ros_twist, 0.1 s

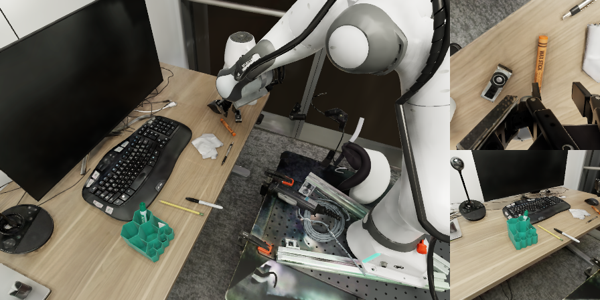R 601 -267 118, 14 -8 -99, 46 89 -1, 41. Camera 257 453 831, 29 -57 -77, -89 -45 0

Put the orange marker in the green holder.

twist: {linear: {x: 0.010, y: -0.013, z: -0.012}, angular: {x: -0.02, y: -0.04, z: -0.04}}
gripper: {position: 0.042}
